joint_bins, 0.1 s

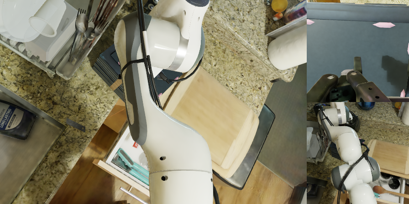R joints 4 38 -7 -63 6 100 37, 734 2 223, -2 2 -100, 66 75 0, 56. Camera 425 240 1000, 19 -35 -92, 3 -93 36

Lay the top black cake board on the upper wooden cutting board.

120 122 130 117 139 134 116 160
